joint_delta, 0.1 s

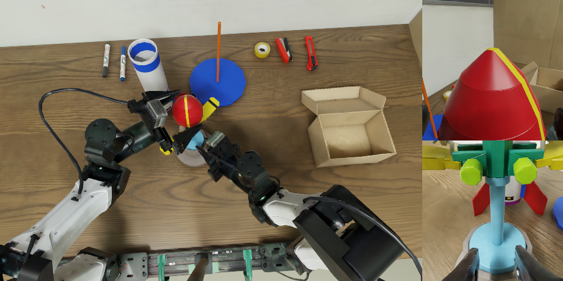R joints 35 90 16 59 -9 -4, 300 -17 123, 70 67 -27, 69 -72 0, 26. L joints -20 80 36 47 43 -1, 332 15 275, 47 -88 1, -88 -47 -2, 91. Camera 54 -25 835, 34 -2 -94, -7 -100 0

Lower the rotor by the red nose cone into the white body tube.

R502502505503502499499 L500505493509495489501
